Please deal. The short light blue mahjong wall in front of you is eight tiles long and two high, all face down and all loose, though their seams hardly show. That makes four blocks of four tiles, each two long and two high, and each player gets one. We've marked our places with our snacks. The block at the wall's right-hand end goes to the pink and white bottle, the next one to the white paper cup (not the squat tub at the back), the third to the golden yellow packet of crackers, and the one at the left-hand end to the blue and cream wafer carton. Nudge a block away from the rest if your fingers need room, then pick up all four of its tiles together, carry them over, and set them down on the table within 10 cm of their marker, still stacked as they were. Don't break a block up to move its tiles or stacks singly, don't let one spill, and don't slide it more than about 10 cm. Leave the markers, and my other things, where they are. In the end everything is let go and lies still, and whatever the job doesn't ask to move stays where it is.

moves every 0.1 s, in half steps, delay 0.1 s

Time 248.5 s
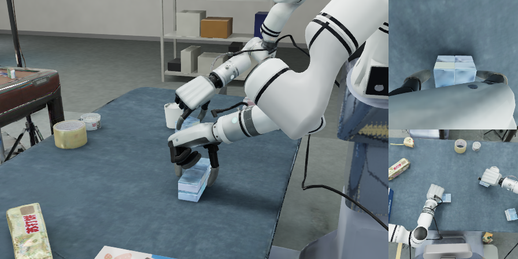C521 R497608546481597518432500427077e569514552 L501613460509598515416500554073e530542389

R494404502 L499510496e491494513
R496428499 L499504498500500500468e487490512
R496452501 L497502497496502501468
R500480500 L497502497498500501488
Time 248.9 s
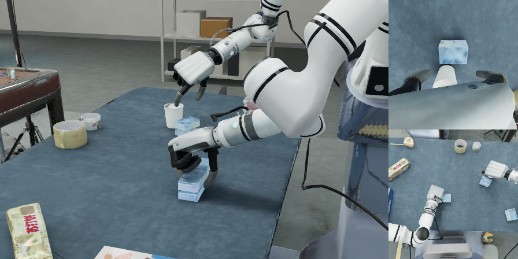C521 R496592546481597517432499427077e568497555 L501615460509598515415500553050e530542391

R499492502 L497502497
L495502491
L496500487
L492500473500500500506e485484490
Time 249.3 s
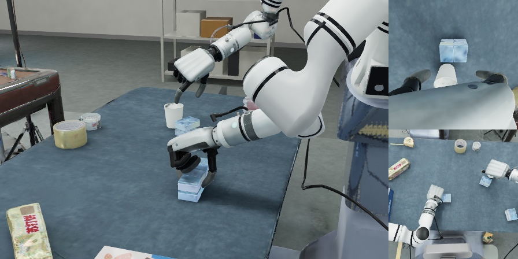C521 R496591546481597517432500427077e568495555 L500615460509598515415500553047e529541390

L490500465e482478482
L486502458
L489500462
L494500471
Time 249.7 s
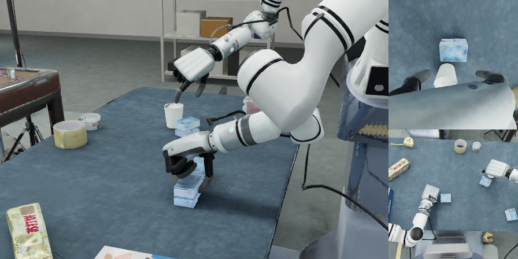C521 R496591547481597517432500427077e568495555 L498615453509598516415500552047e527538387

L496502480
L500500494
hold
hold
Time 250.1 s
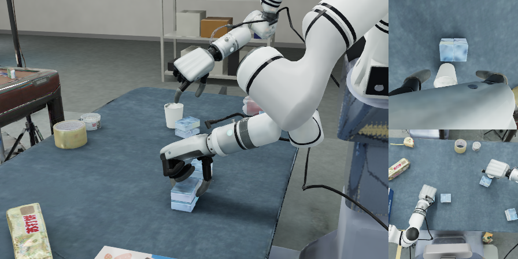C521 R496590547481597518432500427077e568495555 L497615450509598515415500553047e527537384

hold
L501500498498500501522
L501498498498500501522
L500486500500500500512
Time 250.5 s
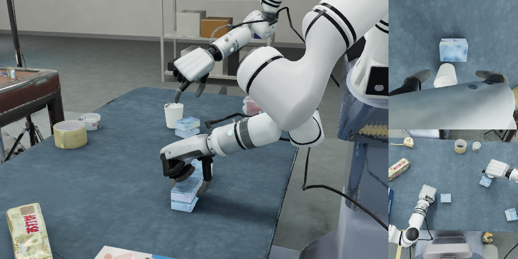C521 R496590547481597518432500427077e568495555 L497615450509599515415500552053e526536384

L501472502502500499505
L497450505501502502500
L500434506499506502500
L502450514498518507506
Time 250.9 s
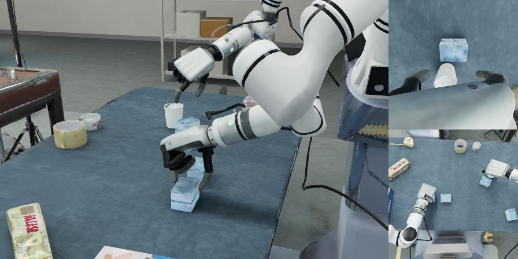C521 R496590547481597518432500427077e568495555 L498608450509599514416500554057e525534382

L503472518496528509506
L509492524494542514516
L509496531494550516515
L511502530492554517516
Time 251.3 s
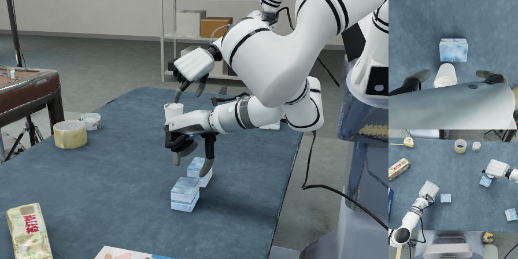C521 R496590547481597518432500427077e568495555 L499603454504599511430495571067e520527381

L506500527491554519511
L508500529492554521507
L506500529492552521500
L506502529492554521500
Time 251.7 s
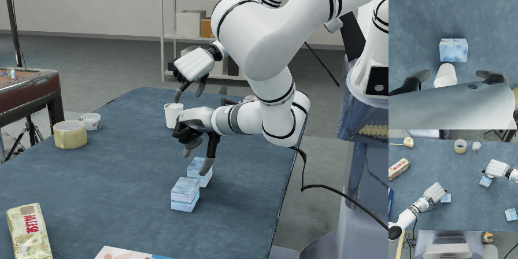C521 R496590547481597518432500427077e568495555 L502603461495600506462492592077e517519381

L505500530492554521500
L504500528492554521500
L505500530492554521500
L503500526492548521500
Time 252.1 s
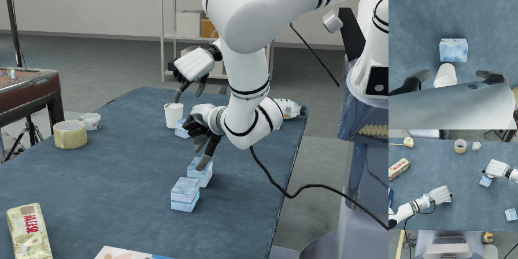C521 R496590547481597518432500427077e568495555 L504603467485599506500494600077e513512385

L503500524493542519500
L501500516496530514500
L497498511497520511500
L500498506499510504500
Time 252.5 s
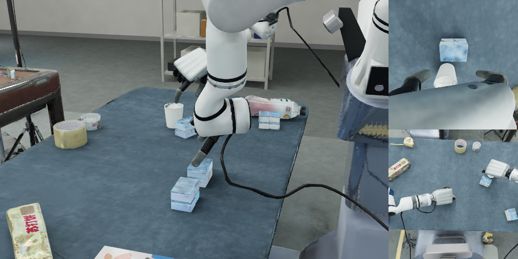C521 R496590547481597518432500427077e568495555 L505603471477597506526500597077e512508392

L499498504
hold
L499498504
L501498504
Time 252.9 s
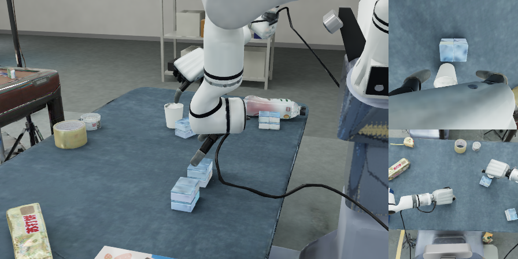C521 R496590547481597518432500427078e568495555 L505603471476597507528500596077e511508393

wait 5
L500512500
L500522500
L499546498
L499564498
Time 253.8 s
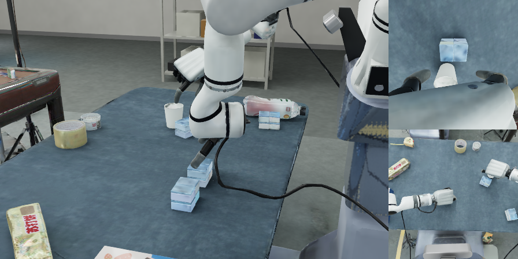C521 R496590547481597518432500427078e568495555 L505606472475597507529500596077e512511394

L501556496
L499536496
L498518499
L499510498
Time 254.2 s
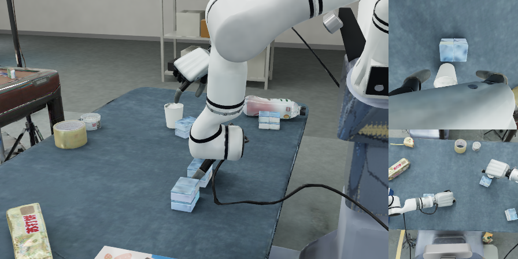C521 R496590547481597518432500427078e568495555 L505615472475597507529500596077e514519396

L499506498500500500470
L499504496500500500470
L501502496500500500485
L501502498500500500492
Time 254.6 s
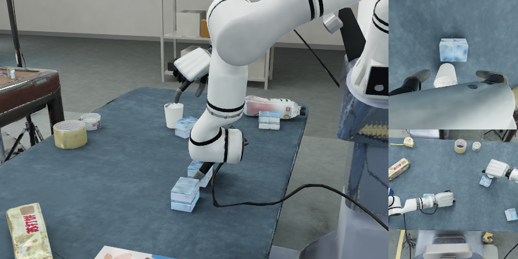C521 R496590547481597518432500427078e568495555 L504616472475597508529500596063e515520396

L499488498500498500492
L499476498500500500492
L498446501
L497424503
